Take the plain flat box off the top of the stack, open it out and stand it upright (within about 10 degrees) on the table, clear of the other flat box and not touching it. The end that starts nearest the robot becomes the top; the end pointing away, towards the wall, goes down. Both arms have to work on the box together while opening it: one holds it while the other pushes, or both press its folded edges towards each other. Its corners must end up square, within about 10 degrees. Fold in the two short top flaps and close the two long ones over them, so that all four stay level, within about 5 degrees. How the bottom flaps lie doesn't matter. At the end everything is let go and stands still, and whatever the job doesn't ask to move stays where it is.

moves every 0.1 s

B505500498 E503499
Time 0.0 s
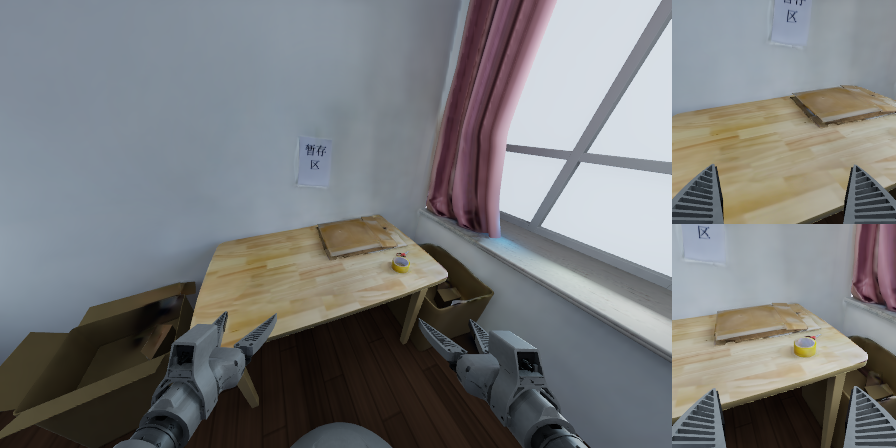C530 R573621325501539592600502498119e554566167 L448619328502534594600501497119e461567167 E500530

B510499497
B515499497
B519499497
B521499497
B521499496
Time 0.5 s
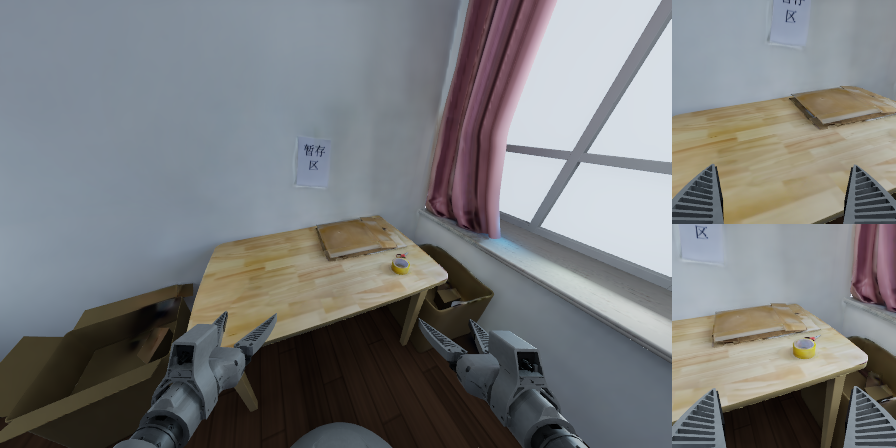C529 R569615327502539592600502497119e548559168 L444612331503534594600501497119e455561169 E500530

B522498496
B522498496
B522498496
B522498497
B522497497
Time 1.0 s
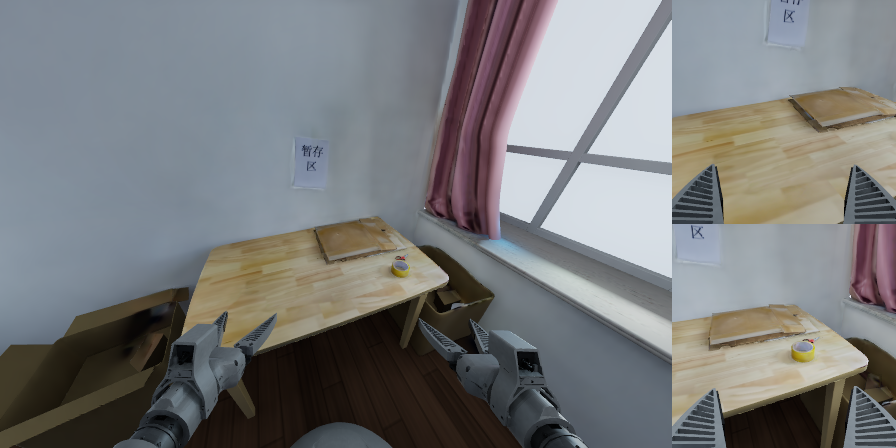C529 R571615326502538592600502497119e550560167 L446613329503534594600501497119e457561168 E500530

B522497497
B522497496
B522497496
B522497496
B521497497
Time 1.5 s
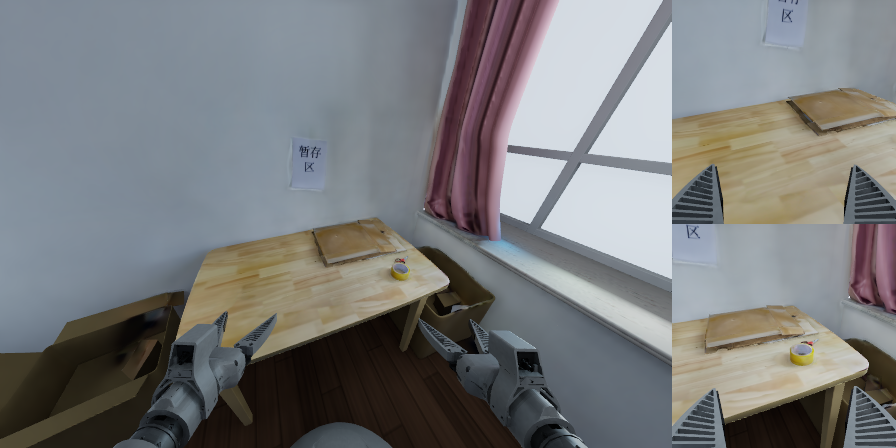C530 R570616326501539592600502498119e550561167 L445614329503534594600501497119e457562167 E500530

B521497497
B521496496
B522496496
B522496496
B522497497
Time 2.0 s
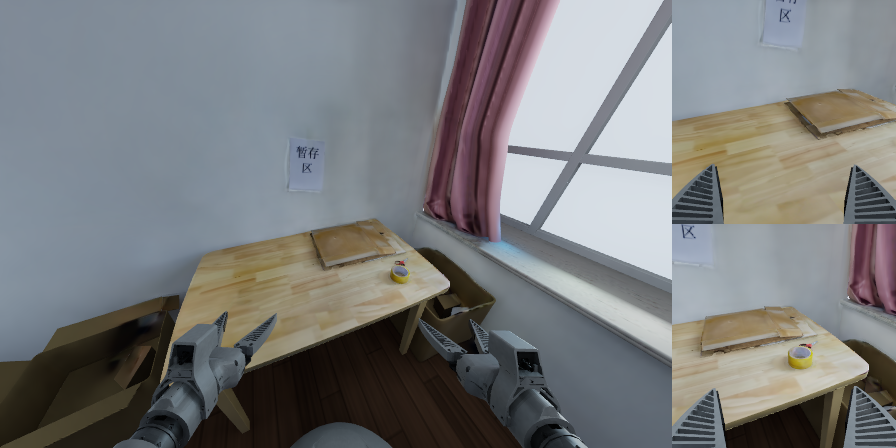C530 R568619326502539592600502497119e547563168 L443617330503534594600501496119e454565168 E500530

B522497497
B522497497
B522497496
B522497496
B522497496
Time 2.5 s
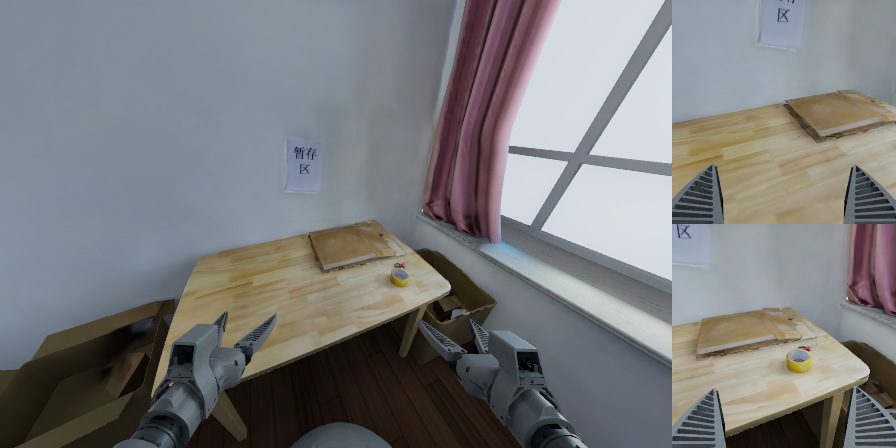C530 R573616323501539592600502498119e554560164 L448613326502534594600501497119e461561164 E500530

B522496497
B522496497
B522496497
B522497496
B522497496
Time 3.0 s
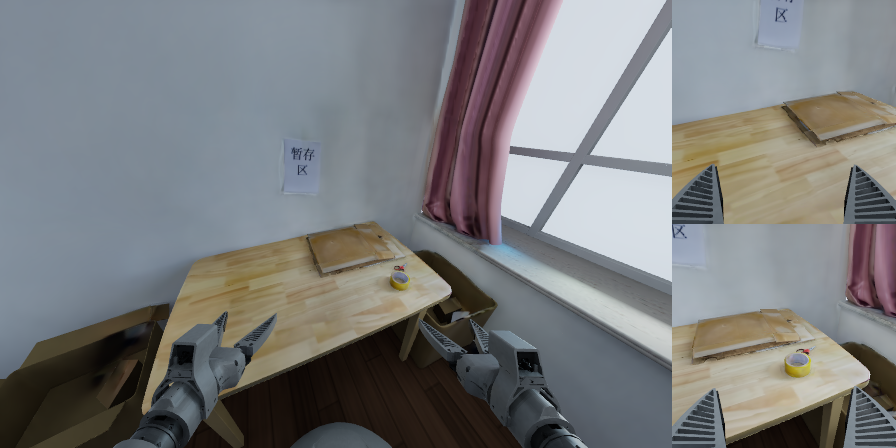C529 R571616326501539592600502498119e552560168 L446614329502534594600501497119e458562167 E500530

B522497496
B522497496
B522497496
B522497497
B522496497
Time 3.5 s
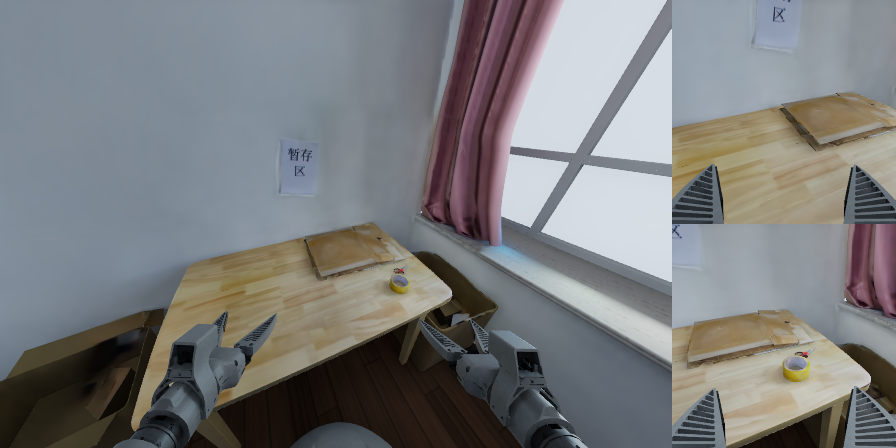C529 R569620329501539592600502498119e550564170 L444618331502534594600501498119e457566169 E500530

B522496497
B522496496
B522497496
B522497496
B522497496
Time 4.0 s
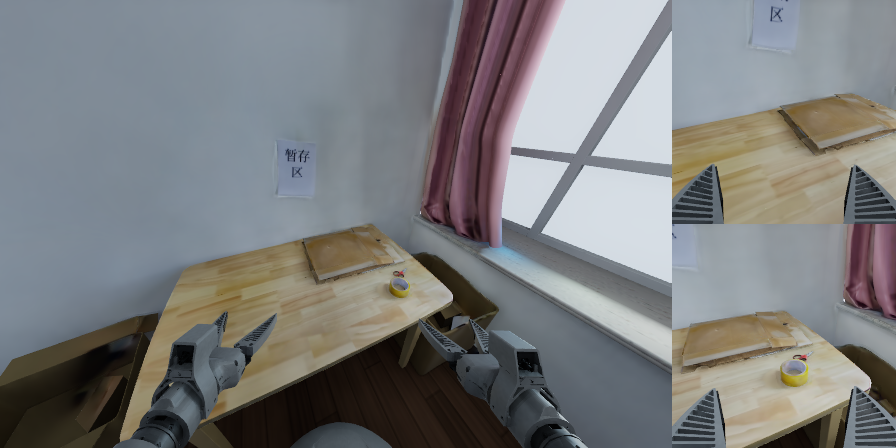C530 R573615322502539592600502498119e553560164 L448613326503534594600501497119e460561164 E500530

B522497497
B522497497
B522497497
B522497496
B522497496
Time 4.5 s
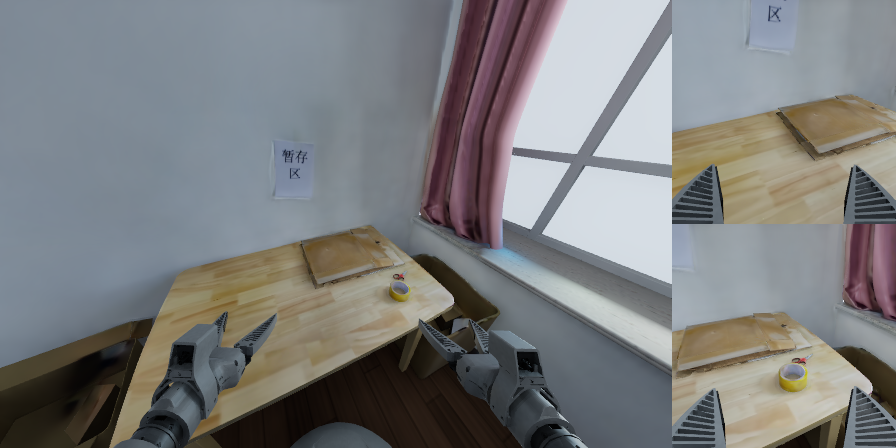C530 R573615327501539592600502498119e554559168 L448613330502534594600501497119e460561168 E500530

B522496496
B522496497
B522496497
B522497497
B522497496
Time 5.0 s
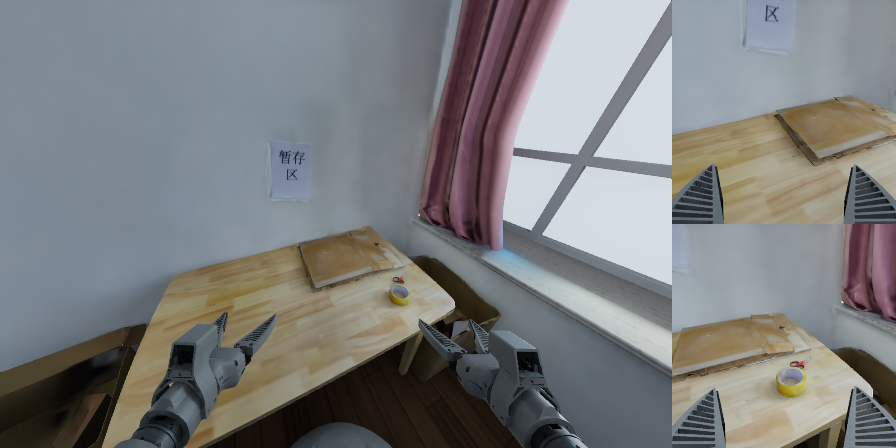C530 R569617324501539592600502498119e550561165 L444615326502534594600501498119e457563164 E500530

B522497496
B522497496
B522497496
B522497497
B522497497
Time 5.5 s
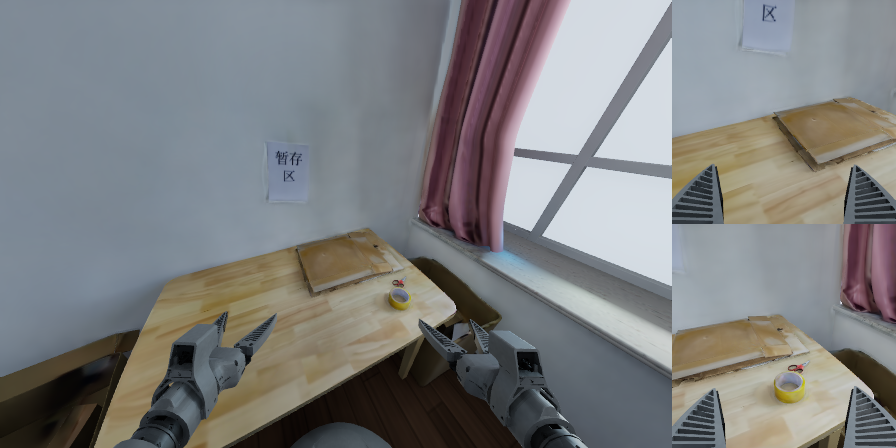C530 R568619325501539592600502498119e548563166 L443617328503534594600501497119e455565166 E500530

B522497497
B522496496
B522496496
B522496496
B522497497
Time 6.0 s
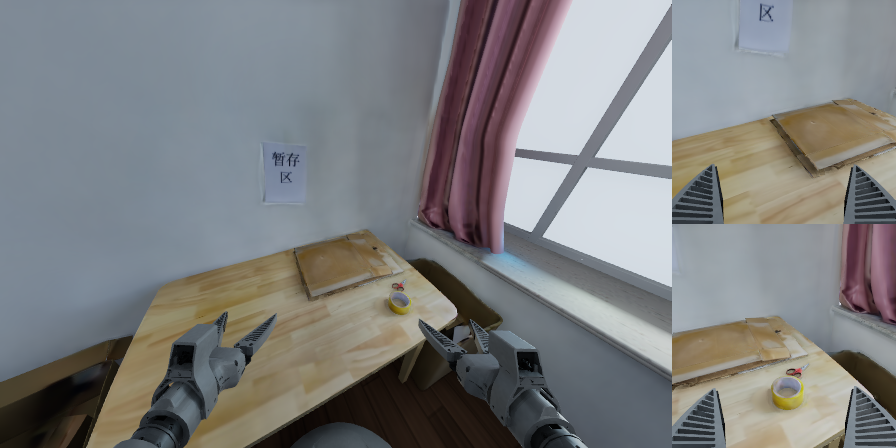C529 R569616325503539592600502496119e547560167 L444613331504534594600501495119e453561168 E500530

B522497497
B522497496
B522497496
B522497496
B522497496
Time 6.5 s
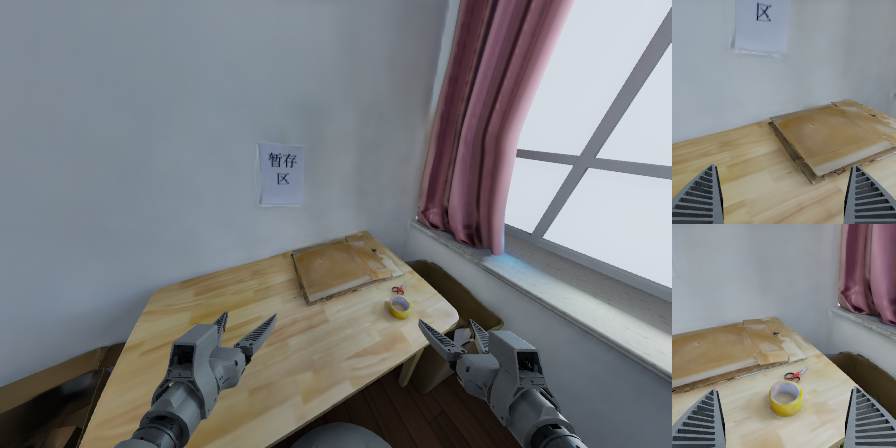C530 R568617327501539592600502498119e549562168 L443615330502534594600501498119e456563168 E500530

B522497497
B522497497
B522497497
B522497496
B522497496
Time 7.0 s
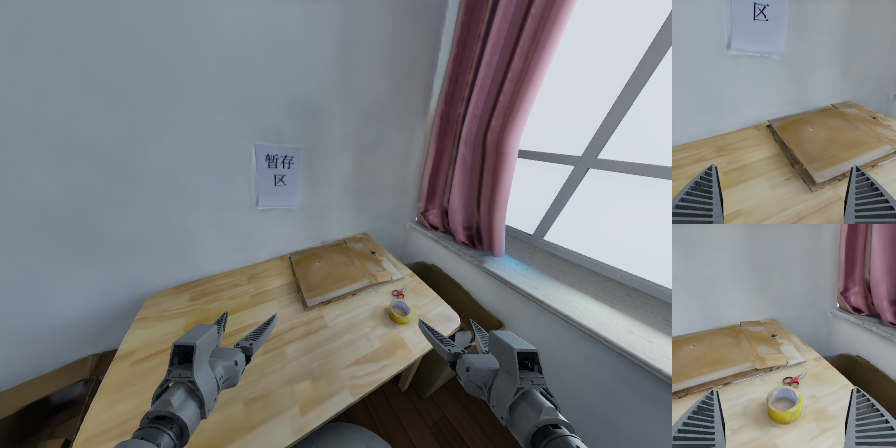C530 R568618327501539592600502498119e549562168 L443616329502534594600501498119e456564168 E500530

B522497496
B522496497
B522496497
B522496497
B522497496
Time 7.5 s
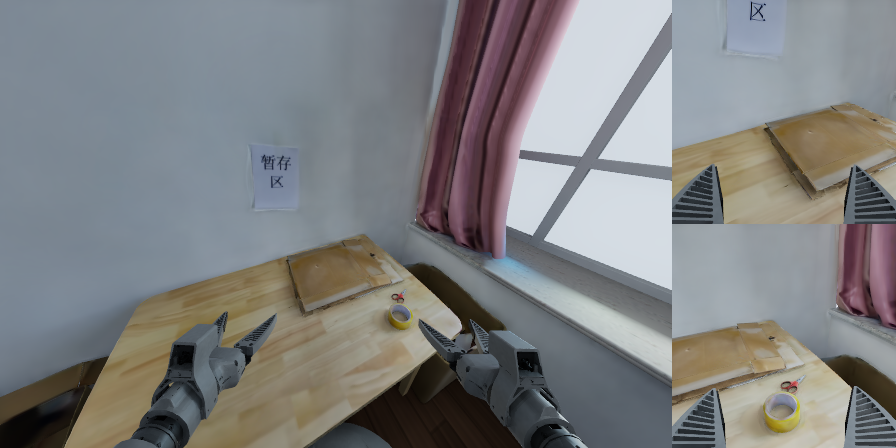C530 R571616321502539592600502497119e550561163 L446614326503534594600501496119e456562164 E500530

B522497496
B522497496
B522497497
B522497497
B522497497
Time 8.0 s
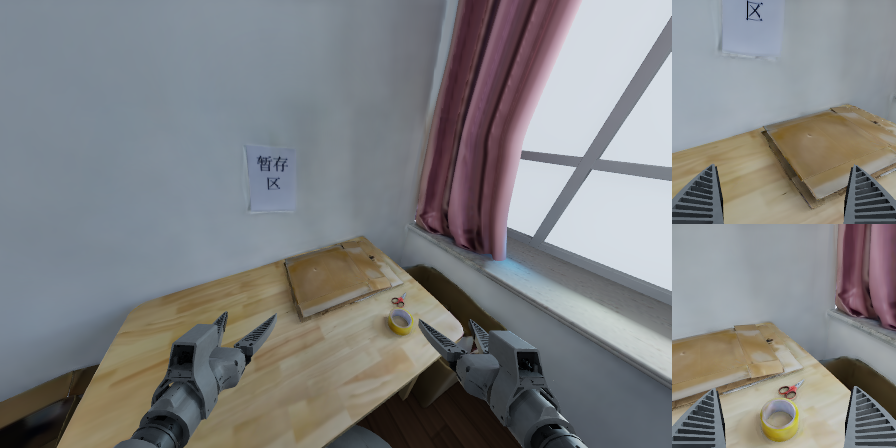C530 R572615324501539592600502499119e554560165 L447613326502534594600501498119e460561164 E500530

B517497497
B512497498
B508497499
B505498499
hold
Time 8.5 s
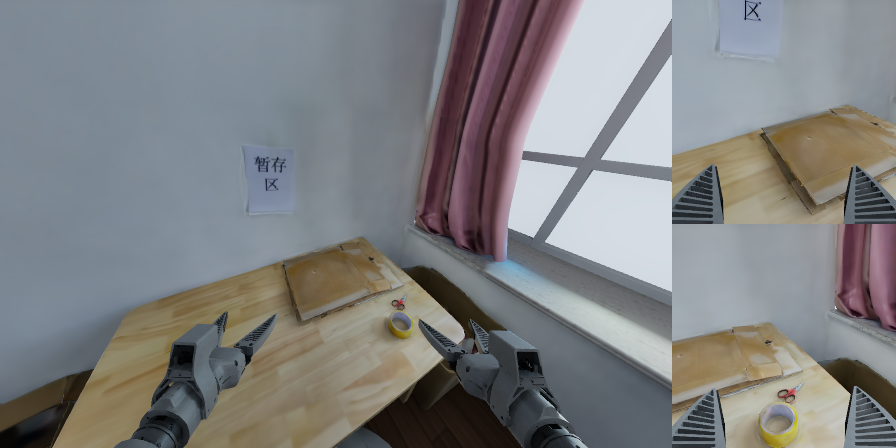C531 R569619324502539592600502497119e548563166 L444617328503534594600501496119e455565167 E500530

hold
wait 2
L503503502501501503492
L507506505502502505492
L515510510504504509488e467512504
L520515514505506513492e459518508
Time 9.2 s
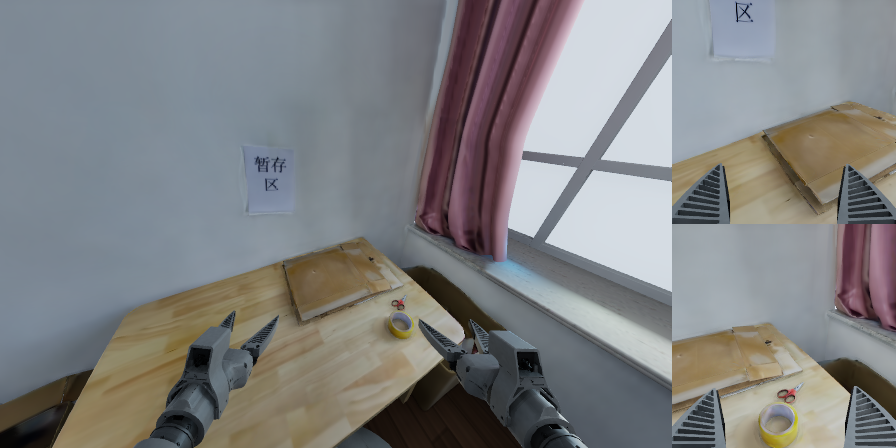C531 R569619324502539592600502497119e548563166 L447621331503532595599511493104e449568168 E500530

L527519516505509516487
L526518518506509516491
L516509512505505509500
L516509512505505510492
L521515515505506514492
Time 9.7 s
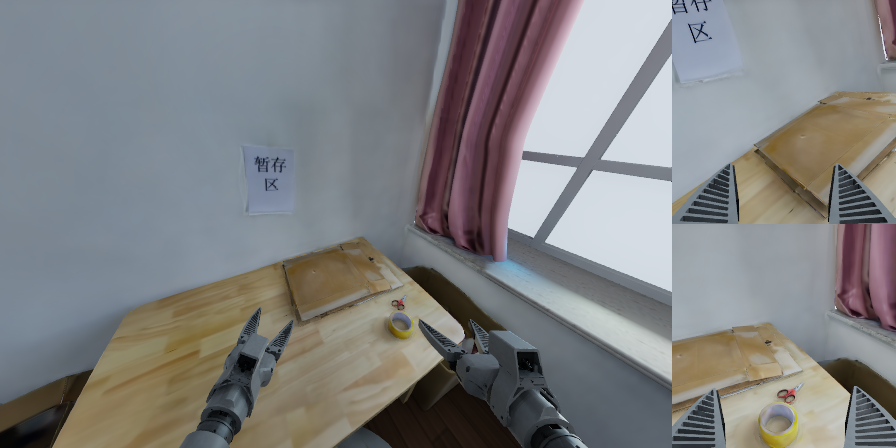C531 R569619324502539592600502497119e548563166 L456629336506527596593533485089e440577173 E500530

L516509512504504509500
L516509512504505509491
L521515515505507514491
L516510511504505509500
L516509512505505509492
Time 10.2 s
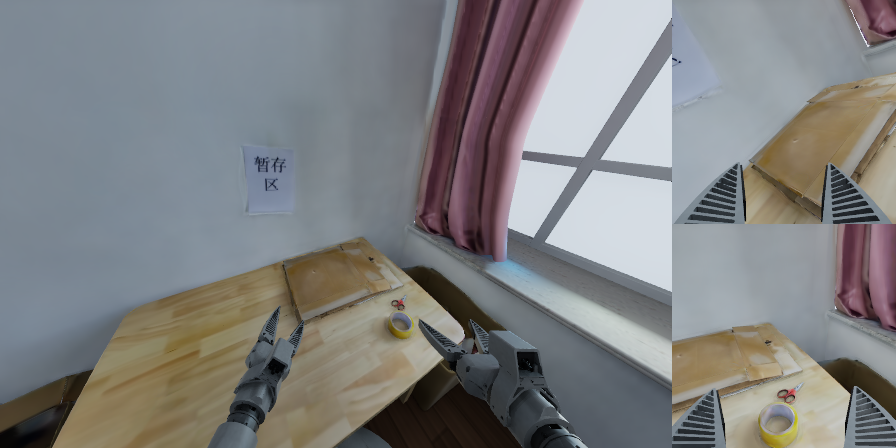C531 R569619324502539592600502497119e548563166 L465638343510522597582554479074e436587182 E500530

L522515515506506514492
L516510511504504509500
L516510512504505509491
L522515515505507514491
L516510511504505509500
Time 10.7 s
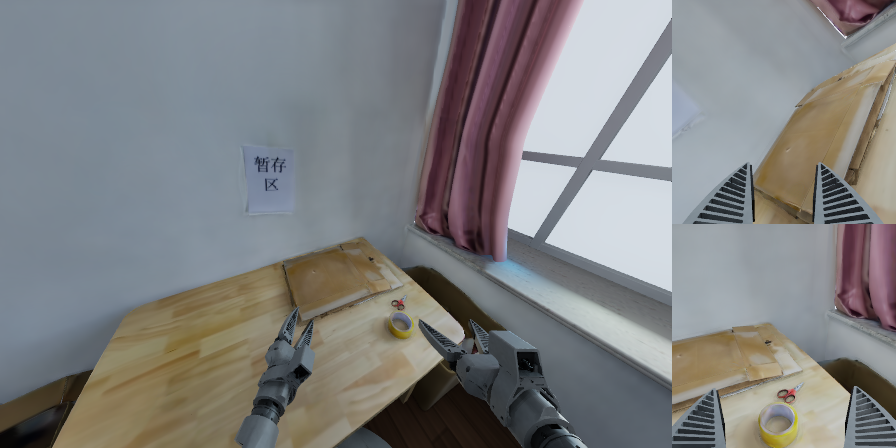C531 R569619324502539592600502497119e548563166 L473646348515518597566571477058e434595192 E500530

L515510512504505509492
L522516515505506514492
L516510511504504509500
L513511512504504509492
L519517514505506514491
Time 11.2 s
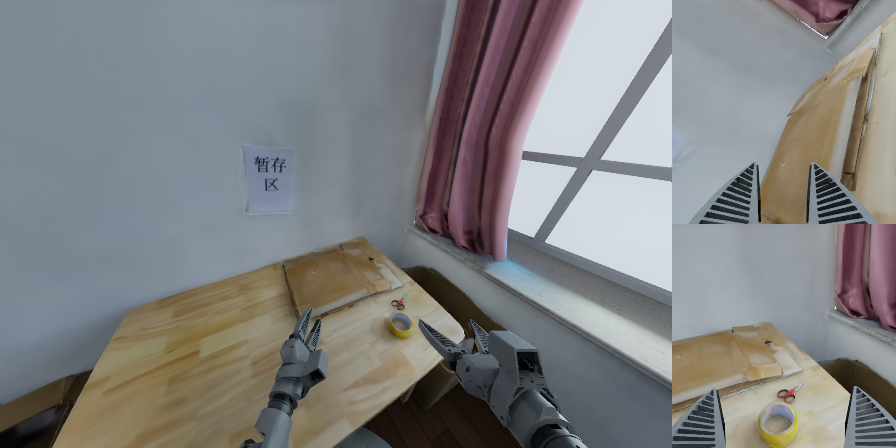C531 R569619324502539592600502497119e548563166 L482653354521514597548585477044e433601201 E500530

L513511511503504509500
L513511512503504510492
L520518515505506515492
L513512512504504509500
L512511513504504509491
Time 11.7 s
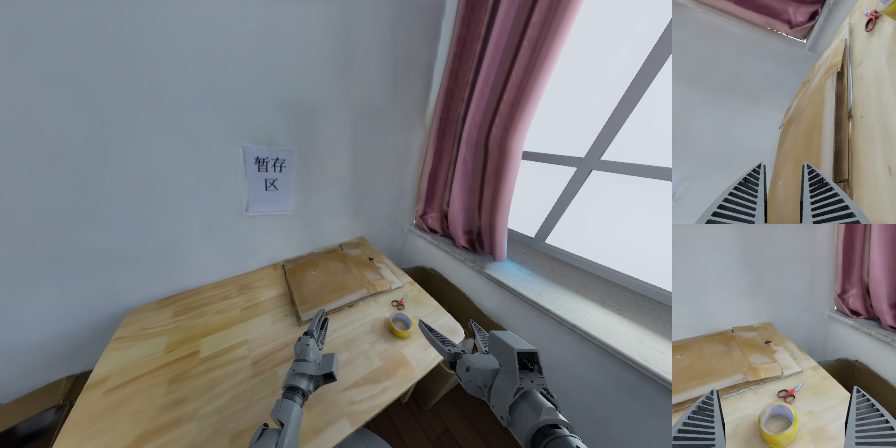C531 R569619324502539592600502497119e548563166 L490660359526513596529594480031e432606212 E500530

L520517514505507514491
L513511511503504510500
L510511514503503508500
L516519516503504510500
L514522521503503507500
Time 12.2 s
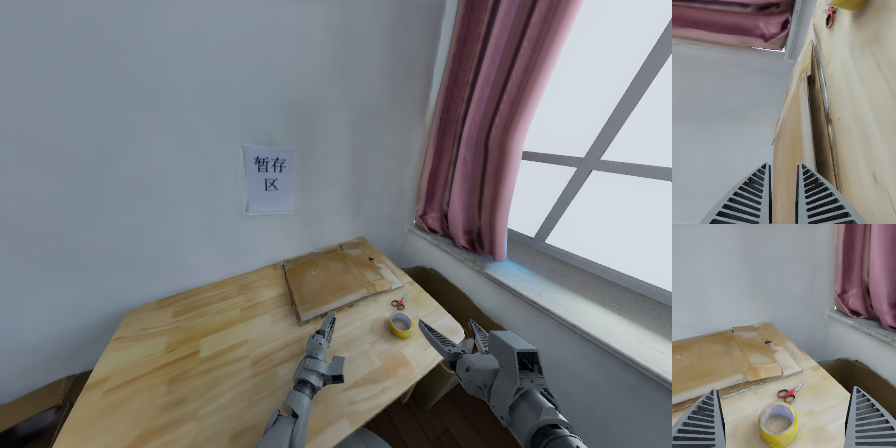C531 R569619324502539592600502497119e548563166 L498670365532513594509598483024e434609224 E500530

L509519521502501503500
L507514516
L506510513
L505509511
L505508510
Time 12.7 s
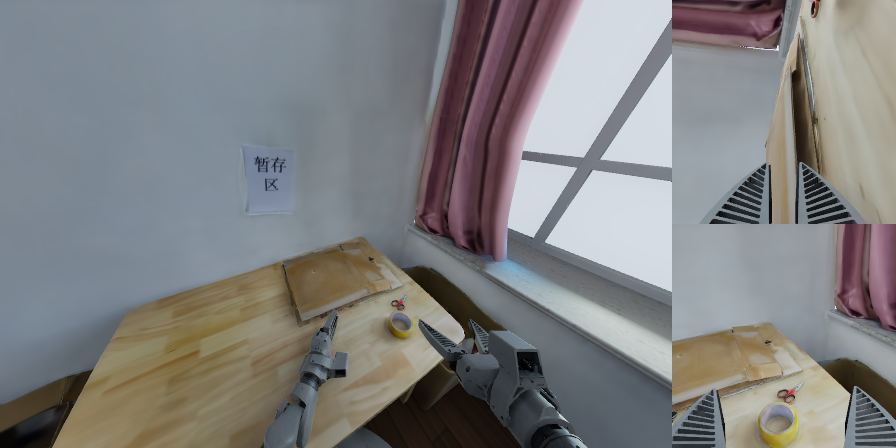C531 R569619324502539592600502497119e548563166 L500678372532513594507599484024e437612236 E500530

L505506508
L505505507
L505503504
L505502503
L504502503
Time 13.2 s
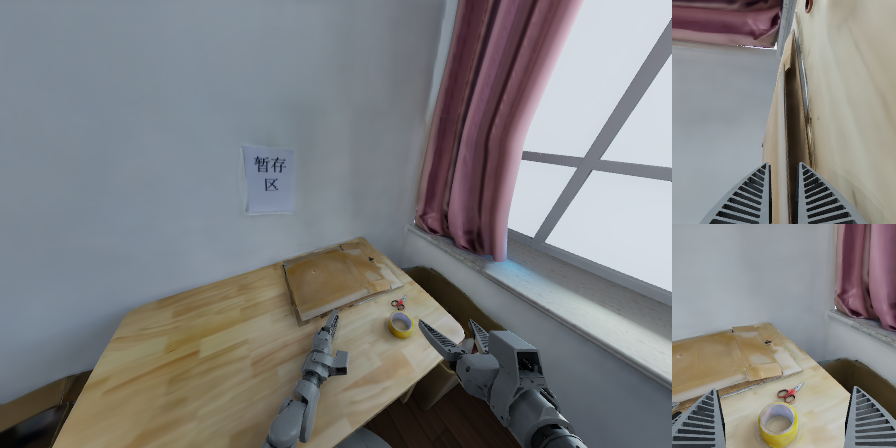C531 R569619324502539592600502497119e548563166 L500681375532513594506599484024e439612241 E500530

L504502504
L505502503
L505502503
L504500502
L503498501
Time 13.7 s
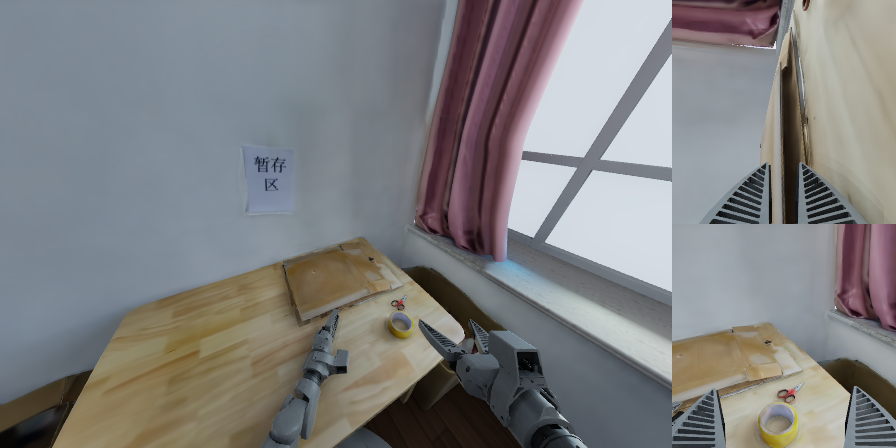C531 R569619324502539592600502497119e548563166 L501682376532513594506599484024e440612243 E500530

L503498500
L503498500
L503498500
L503498499
L503498500
L502499500
hold
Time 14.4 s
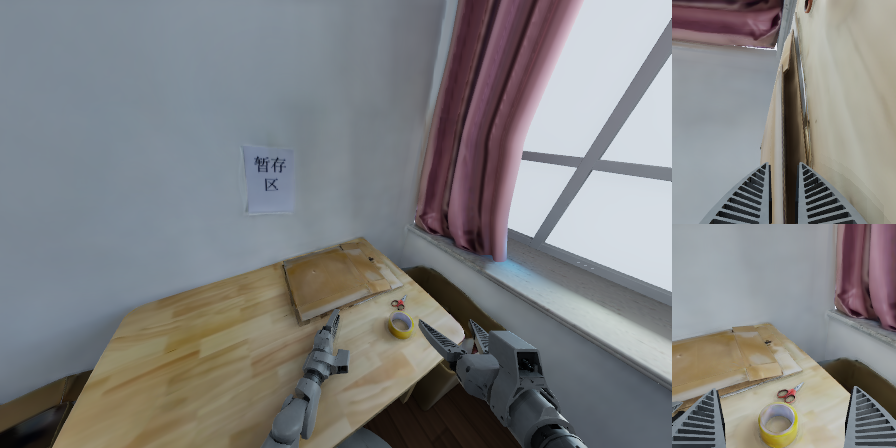C531 R569619324502539592600502497119e548563166 L502682376532512594507599484024e440612244 E500530

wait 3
L501501503
L502501507
L503500515
L505500521
L506499525
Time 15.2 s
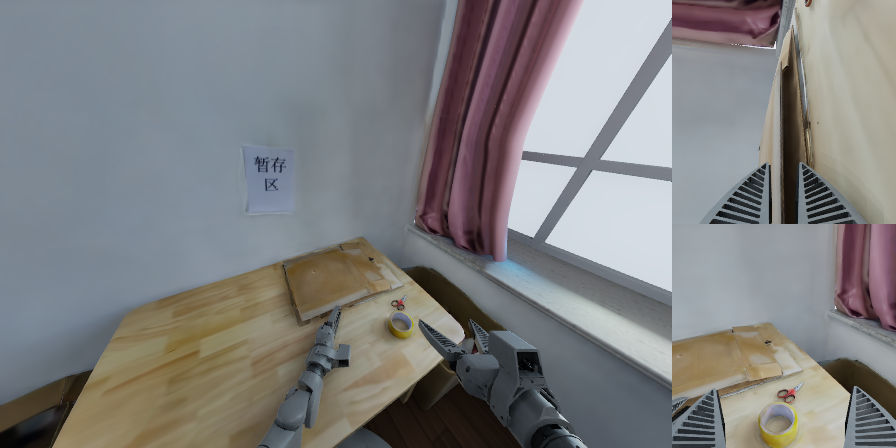C531 R569619324502539592600502497119e548563166 L503683382532513594507598484024e442612250 E500530

L507499526
L505498517
L505497515
L505499515
L504498514
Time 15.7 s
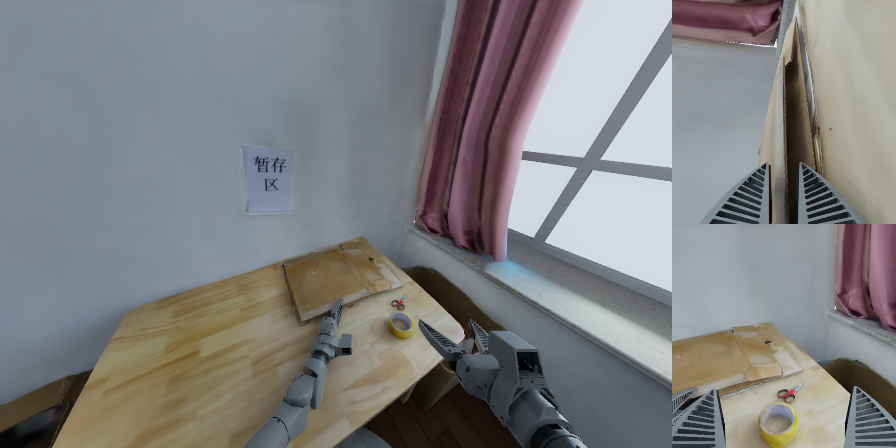C531 R569619324502539592600502497119e548563166 L506683390532513594507598484024e446610260 E500530

L503498512
L503499510
L503498508
L502497505500501500484
L501496503500501500484
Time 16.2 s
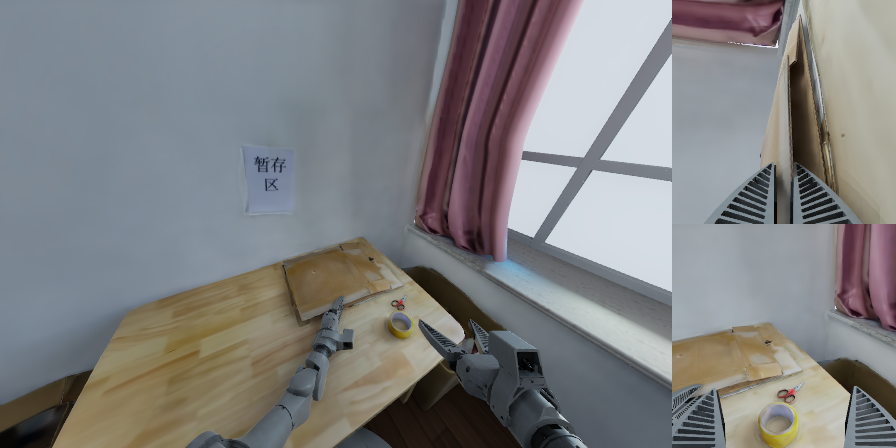C531 R569619324502539592600502497119e548563166 L507682394533512594508599485010e447609264 E500530

L499495502500500500486
L499495499500500500494
L498497498
L497498499
L497500500
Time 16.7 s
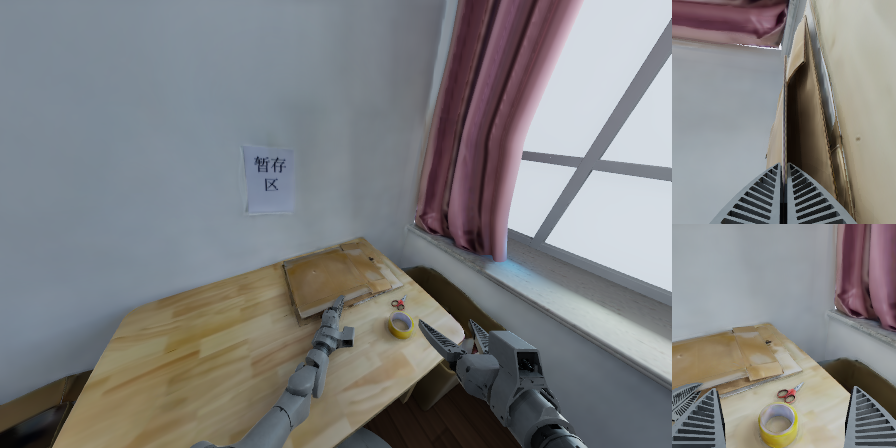C531 R569619324502539592600502497119e548563166 L508679394533512594508599485002e446610262 E500530

L497501500
L497501500
L497501500
L498501500
L498501500
L498501500
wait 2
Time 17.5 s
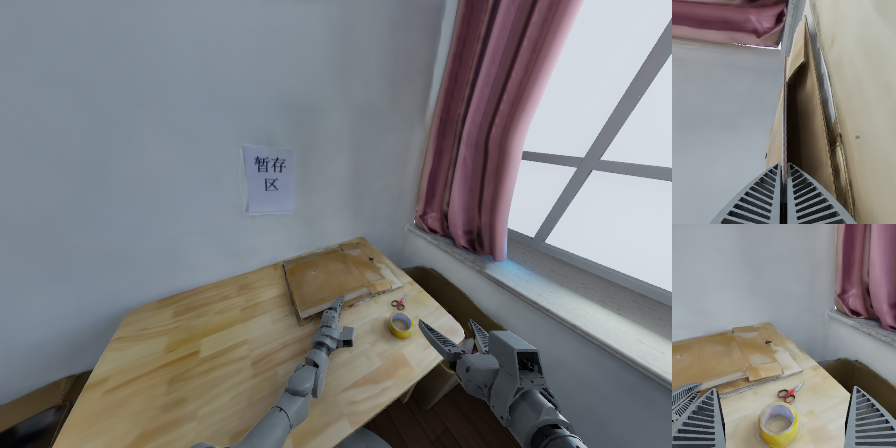C530 R569619324502539592600502497119e548563166 L507679394533512594508599485002e445610261 E500530

L499492499498500500497
L500484498
L500473496496500498497
L500467495494500497497
L500466494495499497497
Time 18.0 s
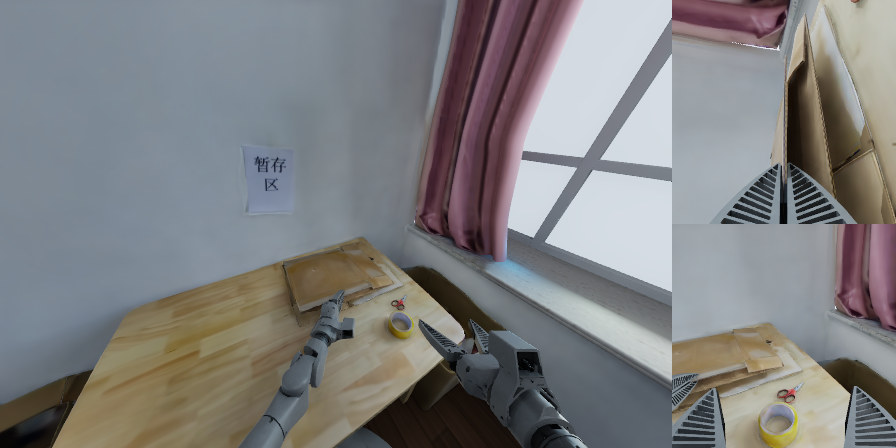C531 R569619324502539592600502497119e548563166 L508670394534518593509597478002e441612250 E500530

L499467493494499497497
Re506499498 L498465494492500496497
Re507499498 L497462494492500495497
L499474496495500496497
L499474495494500496497
